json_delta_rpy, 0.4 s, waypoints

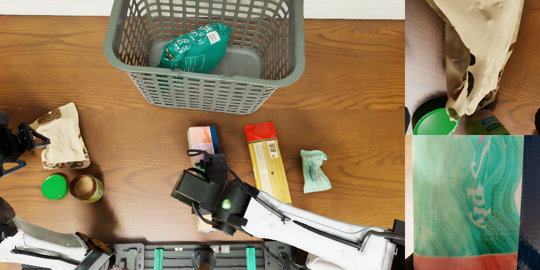R 152 -17 76, 26 7 -96, 10 -99 -4, 70. L 255 428 96, 21 -42 -88, 43 -77 47, 99. Camera 61 29 788, 33 -4 -94, -2 -100 3

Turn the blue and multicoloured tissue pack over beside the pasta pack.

{"right": {"position": {"x": 8.7, "y": -6.9, "z": -26.1}, "rotation": {"roll": -5.7, "pitch": -4.4, "yaw": -3.2}, "grip": 0.28}, "left": {"position": {"x": 0.6, "y": -1.4, "z": 0.1}, "rotation": {"roll": -0.6, "pitch": -0.3, "yaw": 0.0}, "grip": 0.93}}
